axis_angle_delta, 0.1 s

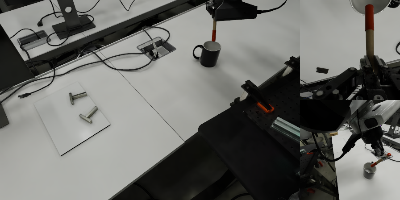R 562 -129 215, 48 -28 -83, 49 87 -1, 11. Camera 19 502 634, 56 -30 -78, -51 -86 -4

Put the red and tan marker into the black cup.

position: -1.6 1.2 -5.2; rotation: -0.37 -0.91 -0.17 5.4; gripper: 0.0
